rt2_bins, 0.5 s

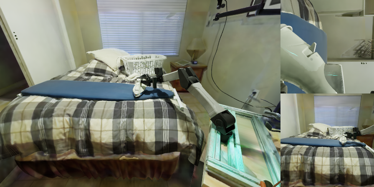R 645 -212 232, 72 69 -8, 9 2 100, 27. Camera 129 558 572, 48 -75 -46, -84 -54 1

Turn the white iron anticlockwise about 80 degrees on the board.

0 127 126 131 129 129 127 79
